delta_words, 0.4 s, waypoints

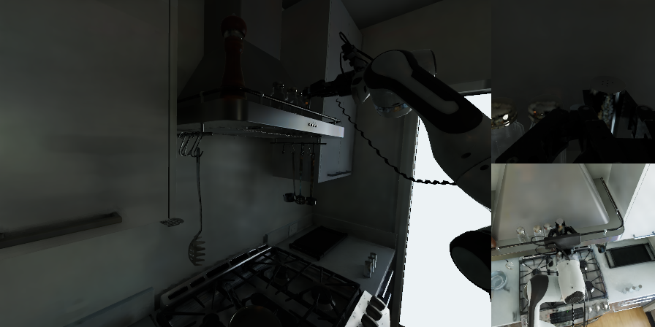R 229 -210 762, -71 5 70, 71 0 71, 32. Camera 691, 0 8 100, 100 -3 0

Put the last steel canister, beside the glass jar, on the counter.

R right 92 up 11 near 72 cw 4 tipleft 1 close 32
